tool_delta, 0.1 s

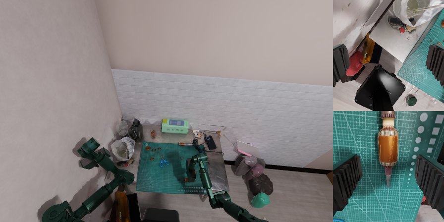R 224 1271 499, 0 100 0, 6 0 -100, 56. L -398 1021 493, 4 95 30, 82 -21 54, 80. Camera 1364, 3 72 70, 100 -4 0

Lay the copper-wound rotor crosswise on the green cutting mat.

R500498466501500500500 L500500500500500500500
